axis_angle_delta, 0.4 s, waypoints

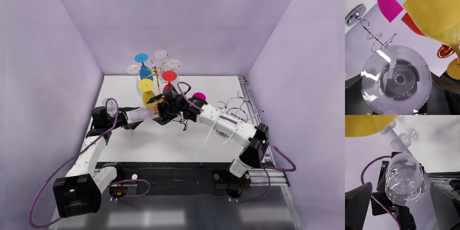R 271 110 264, 46 59 -67, -64 -31 -71, 85. L 275 187 219, 59 -73 -33, 69 26 68, 67. Camera -110 11 858, 51 0 -86, 0 -100 0

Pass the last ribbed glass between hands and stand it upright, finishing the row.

right position: -2.4 -6.1 3.4; rotation: -0.87 -0.49 -0.02 4.9; gripper: 8.5
left position: -0.1 0.5 -0.3; rotation: 0.86 -0.45 0.22 2.2; gripper: 5.8
